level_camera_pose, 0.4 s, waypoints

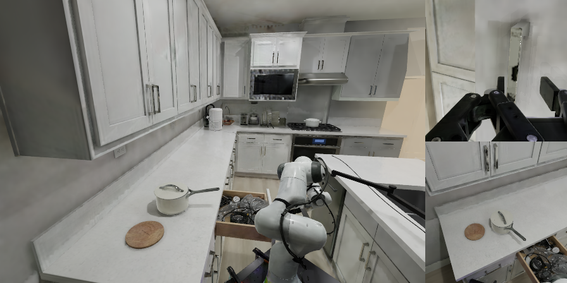R 464 858 1180, -88 46 12, -46 -89 4, 44. Camera 723, 0 27 96, 100 0 0
R616714545412546512454411504044

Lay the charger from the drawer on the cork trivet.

R613689549444582487422443474044
